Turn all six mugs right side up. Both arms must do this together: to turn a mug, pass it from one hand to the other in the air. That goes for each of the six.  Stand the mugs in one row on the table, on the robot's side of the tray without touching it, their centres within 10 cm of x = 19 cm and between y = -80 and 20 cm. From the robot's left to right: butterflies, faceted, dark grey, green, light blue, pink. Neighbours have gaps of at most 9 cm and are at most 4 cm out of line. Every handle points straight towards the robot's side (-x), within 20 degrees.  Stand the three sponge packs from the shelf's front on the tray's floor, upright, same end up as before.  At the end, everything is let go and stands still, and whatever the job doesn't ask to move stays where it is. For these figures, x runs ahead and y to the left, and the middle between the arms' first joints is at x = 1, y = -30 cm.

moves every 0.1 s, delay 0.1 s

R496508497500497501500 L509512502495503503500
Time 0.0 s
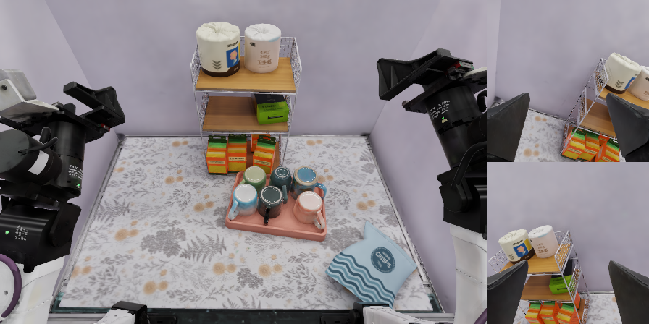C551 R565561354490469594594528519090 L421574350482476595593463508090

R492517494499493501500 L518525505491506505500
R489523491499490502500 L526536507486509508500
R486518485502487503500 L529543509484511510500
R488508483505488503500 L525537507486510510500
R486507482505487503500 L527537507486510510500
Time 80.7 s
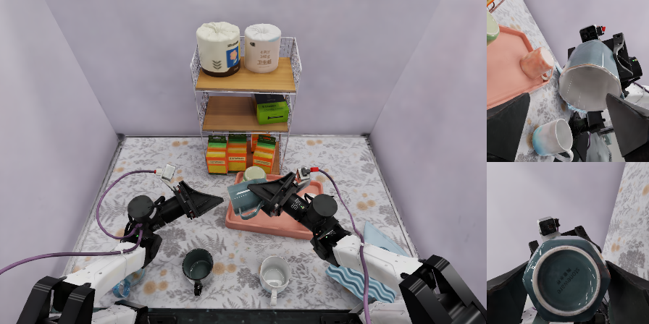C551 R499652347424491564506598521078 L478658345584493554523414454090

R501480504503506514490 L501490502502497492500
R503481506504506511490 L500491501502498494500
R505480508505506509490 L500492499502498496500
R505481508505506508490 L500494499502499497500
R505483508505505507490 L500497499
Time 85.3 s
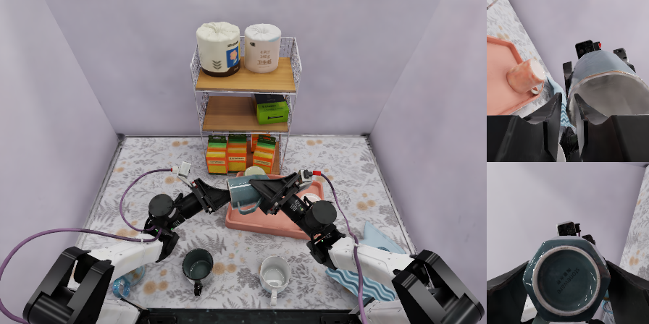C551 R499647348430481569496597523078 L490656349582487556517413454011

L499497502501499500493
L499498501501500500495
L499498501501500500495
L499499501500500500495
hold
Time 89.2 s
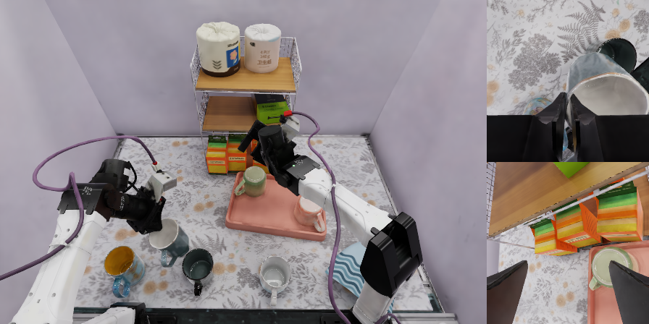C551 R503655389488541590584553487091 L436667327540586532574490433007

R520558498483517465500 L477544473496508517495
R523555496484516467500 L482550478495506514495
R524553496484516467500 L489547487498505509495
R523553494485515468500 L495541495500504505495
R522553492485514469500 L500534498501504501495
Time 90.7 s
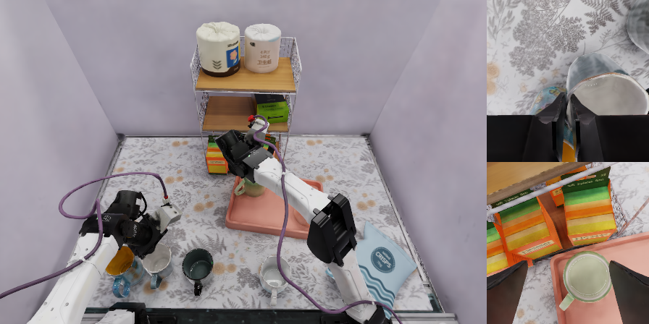C551 R501672395526549583592513463091 L426693322522593529570506429007

R520541488491506485500 L504507491497503498495
R520540488491506485500 L504507490497502498495
R520539488491506486500 L504507490497502498495
R520538488491505486500 L504507490497502498495
R520537487491505486500 L504506490497502498495
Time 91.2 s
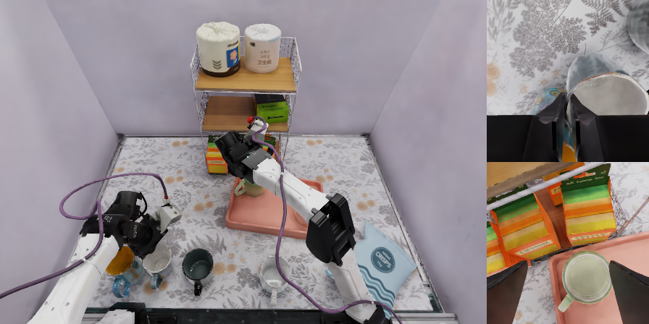C551 R501673395528549583592512462091 L426693322522593530570506429007

R518534488491505487500 L504505490497502498495
R515526489492504489500 L504505491497502498495
R512514491495502493500 L504505491496502498495
R508501493497501496500 L503505492496502499495
R505495496 L503505492496501499495
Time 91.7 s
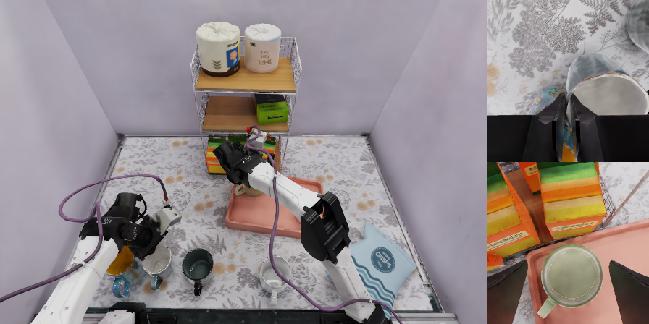C551 R506684392537552577591497458091 L427693321522593531569507428007

R502490499 L503505492496501499495
R500489500 L503505492496501499495
R498489501502500502500 L502505493496500499495
R498489502502500502500 L502505493496500499495
R498488502502500503500 L502505493496500499495
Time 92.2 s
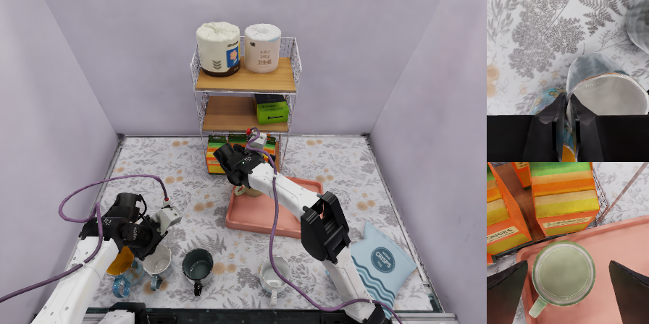C551 R507685391538553576591495458091 L427693321523593531569507428007

R498489502502499503500 L502505494496500499495
R499493501 L502504494496500499495
R499495500 L502504494496500499495
R499496500 L502504495497500499495
L502504495497500499495
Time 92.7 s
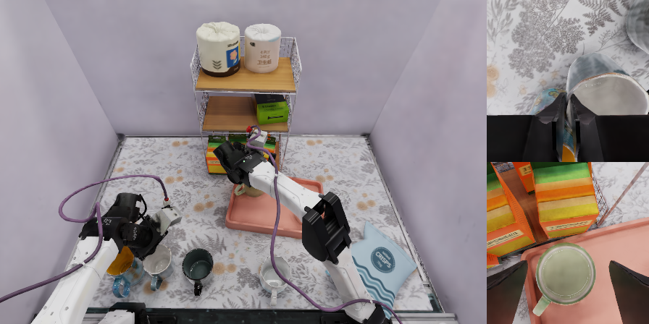C551 R506682392537552577591497458091 L427693321523592530569507428007

R499503500 L502504495497500499495
R499506499 L502504495497500499495
R499507499 L502504495497500499495
R500506499 L502504495497500499495
R499504499 L502504495497500499495
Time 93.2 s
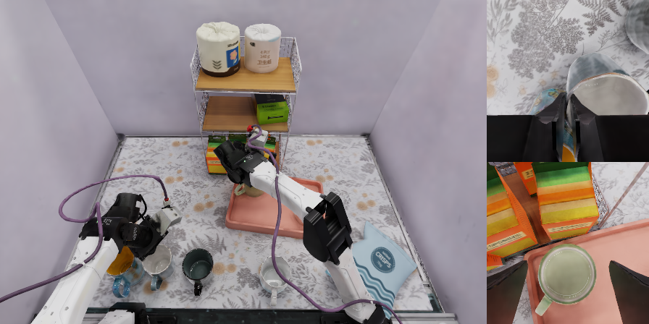C551 R506681392537551578591499458091 L427693321523592530569506428007

R499504499 L501504495497500500495
R499503499 L501504495497500500495
R499502500 L501504495497500500495
L501504495497500500495
R500507501 L501504495497500500529
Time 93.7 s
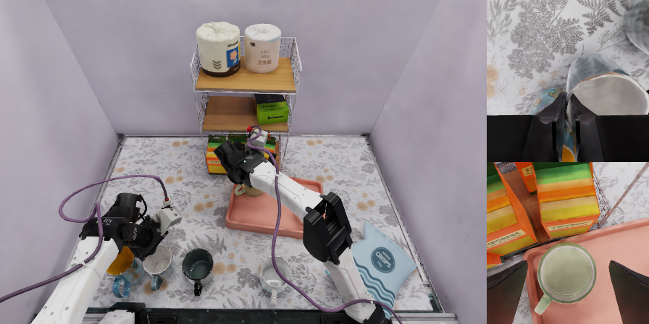C551 R506682392536552577591498458091 L427693321523592530569506428007

R500513501 L501504495497500500529
R500522501 L501494496497500500525
R499527501 L498479504
R498525502 L498466508504499501500
R498520503 L498459510505499501500
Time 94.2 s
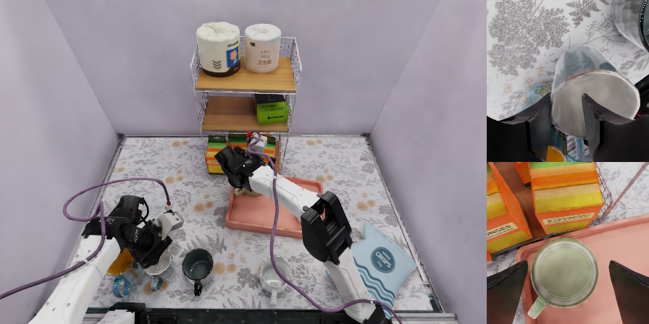C551 R507688391537553577591496459091 L428695317524594522568500427034

R497516504 L498461510505499501500
R497513504 L497468508504499501500
R497511503 L497473506504499501500
R498512502 L497476506504499501500
R499513501 L497476508505499501500
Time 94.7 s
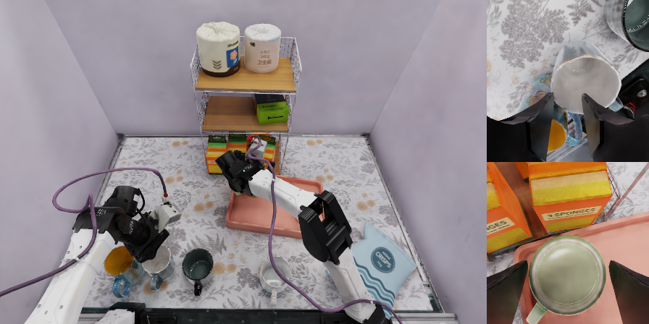C551 R506693391536552577591499459091 L428685317525594522568499427034

R500513501 L497477510506499501500
R500513501 L496478511506499501500
R500513501 L496478511506499501500
R500514501 L496478511506498502500
R500513500 L496481511506499502500
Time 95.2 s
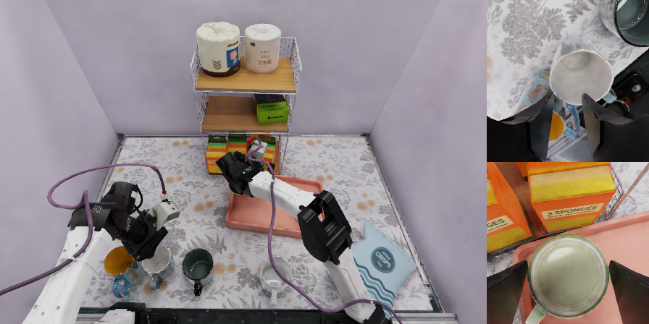C551 R506694392536552578591499459091 L428681317525594521568498427034

R500512500 L496484511506498502500
R501512500 L496487511506498502500
R501511500 L496488512507499502500
R501511500 L496487512507499502500
R501511500 L496487512507498502500
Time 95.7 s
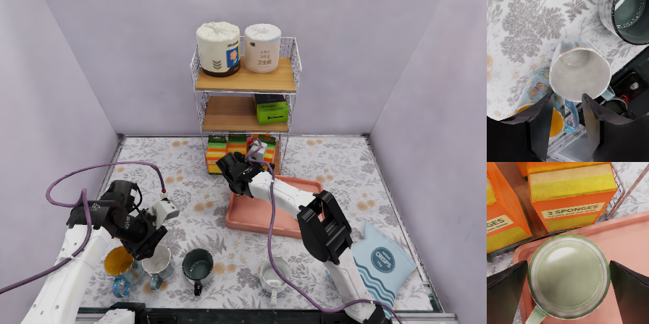C551 R506695392535552578591500459091 L428680317525595521568498427034

R501510500 L496489511507499502500
R501509500 L496493508505499502500
R500509500 L496497506503499502500
R501509500 L496497505503499501500
R501507500 L497498504
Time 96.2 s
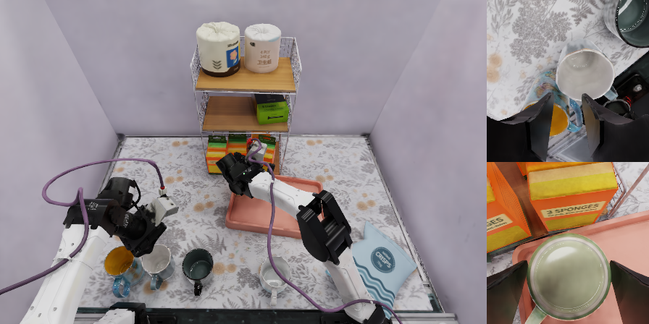C551 R506696392536552578591499459091 L428677319524594525568502427034

R501503500 L498499503
hold
hold
hold
hold
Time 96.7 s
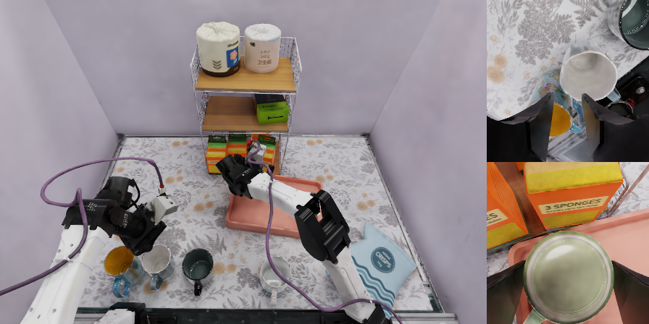C551 R506698392536552577591498459091 L428677320524593527568503427034

R500498500
hold
hold
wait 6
R500498500501501500460 L501501499499500500540
R500498500501501500460 L501501499499500500540
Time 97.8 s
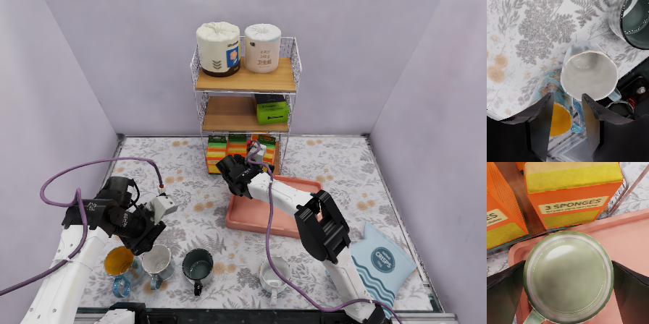C551 R506698392536552577591498459086 L427677320524593527568503427046

R500498501501501500460 L501500499500500500540
R501498501501501500460 L501500499499500500518
R501498501501501500460 L501500499500500500513
hold
hold
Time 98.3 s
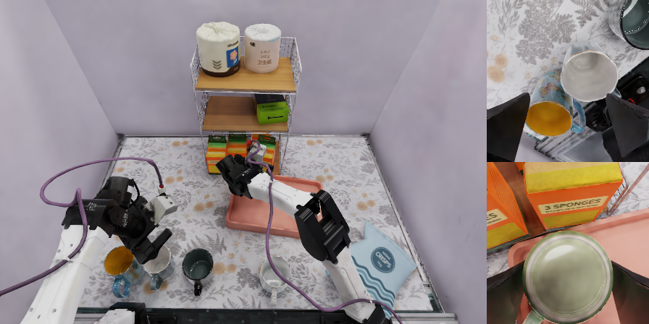C551 R506698392536552577591498459086 L427677320524593527568503427090

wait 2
R502491499 L505499502499499497500
R503484497 L511497505498499494500
R504474495 L518494509497499490500
R505463492 L524491512496500487500
R507453489502499503490 L530488514496501485500
R507443486505499508490 L533487514496501483500
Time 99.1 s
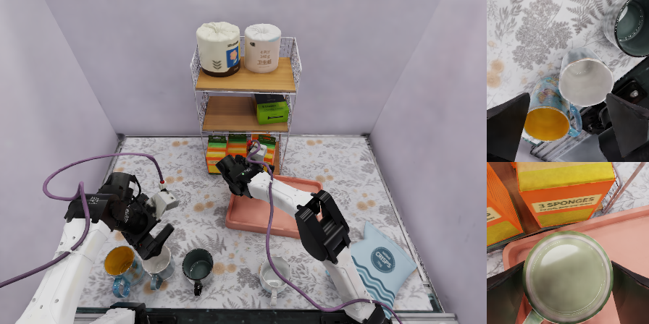C551 R508697390538553575591495458086 L430676322529592525569497428090

R507438483510498516490 L535487514496500482500
R506438480513497522490 L536487514495500481500
R503447479515496528490 L537486515496500480500
R497454483516496532490 L537485516496500480500
R493460486517495534490 L537484516496500479500
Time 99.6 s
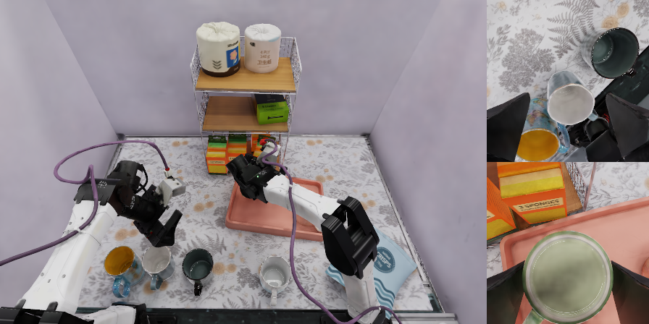C551 R514685381532553578591506458086 L440673327544588519568481429090

R491462488517495535490 L538483516496500479500
R490460488518494536490 L538483517497501479500
R491456489519495538490 L538483517497501479500
R491453490520495538490 L538482517497501479500
R492452491521495539490 L538481517497501479500
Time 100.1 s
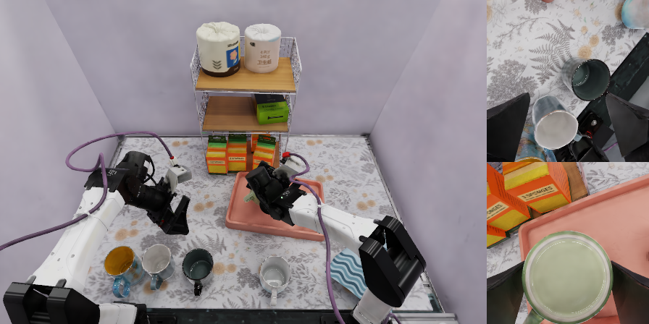C551 R516682371516551585586536463086 L451670332560578516564465432090

R492451491521495539490 L538481517497501479500
R492452490521494539490 L538480517497501479500
R492450489521494538490 L538480517496501479500
R492448488521494539490 L538479518496501479500
R492447487521493539490 L537478518497501478500
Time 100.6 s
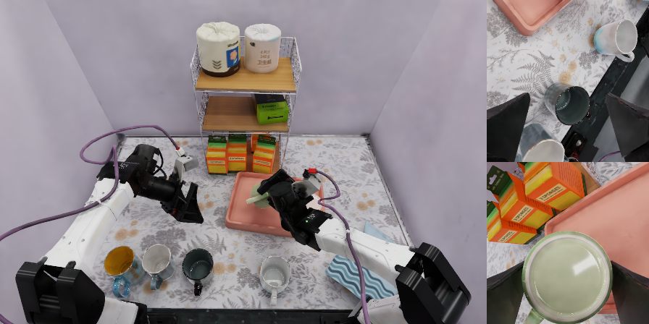C551 R519677363499540592568567471086 L463666338575565512556448435090

R493446487522493539490 L537478518497501478500
R494445486522493539490 L536477517497501478500
R494445484522493539490 L537478517497502478500
R495443483523492539490 L536480516496502479500
R496442481523492539490 L536481516496502479500
